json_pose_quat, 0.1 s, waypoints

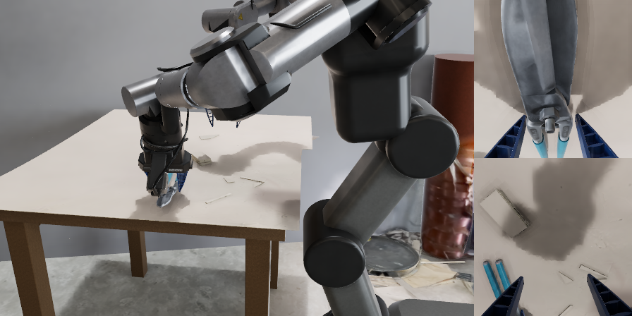R 312 -170 131, 0 18 -98, -100 -4 -1, 66. L 415 56 30, 5 -33 -94, 99 13 1, 49. Camera 113 1011 483, 13 -92 -36, -99 -14 0
{"right": {"position": [0.312, -0.170, 0.131], "rotation": [0.064, -0.718, 0.691, 0.062], "gripper": 0.066}, "left": {"position": [0.415, 0.056, 0.030], "rotation": [0.131, 0.648, 0.742, -0.111], "gripper": 0.049}}

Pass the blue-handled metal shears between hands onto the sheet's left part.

{"right": {"rotation": [0.063, -0.717, 0.691, 0.061]}, "left": {"gripper": 0.070}}
